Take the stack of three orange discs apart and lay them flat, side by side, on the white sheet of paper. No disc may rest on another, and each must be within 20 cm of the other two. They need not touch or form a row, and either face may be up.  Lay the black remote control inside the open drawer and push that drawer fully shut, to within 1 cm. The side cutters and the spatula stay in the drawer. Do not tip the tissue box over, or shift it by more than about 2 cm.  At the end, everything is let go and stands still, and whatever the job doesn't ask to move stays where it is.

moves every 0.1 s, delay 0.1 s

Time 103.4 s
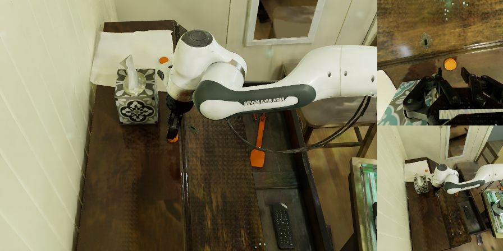C552 R484738426481598499488496401052e612664394

R502508500503503498500
R501508502504503498500
R501508503504503499500
R501509503504504499500
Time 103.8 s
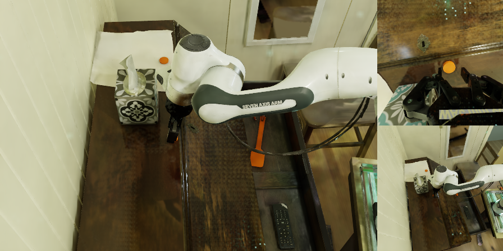C552 R484740424482598498489496401052e612665394

R501509504504504499500
R499506504504503500500
R499504504504503500500
R498502504504503501500
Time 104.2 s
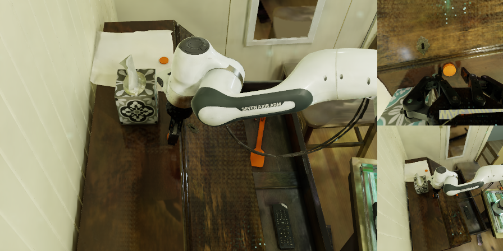C552 R484743424483599498488496401052e611665394

R498501504504503501500
R498501504504503500500
R499501504504503500500
R499501503503503500500
